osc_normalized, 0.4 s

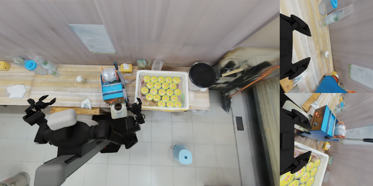R 272 -448 380, 75 31 -58, 39 -92 0, 92. L 377 447 243, 77 -32 -56, -36 -93 3, 92. Camera 90 -529 1456, 22 0 -98, -5 -100 -1

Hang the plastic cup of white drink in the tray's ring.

[-0.035, 0.107, -0.120, -0.073, 0.100, 0.176, -1.00, 0.000, 0.000, 0.000, 0.000, 0.000, 0.000, -1.00]
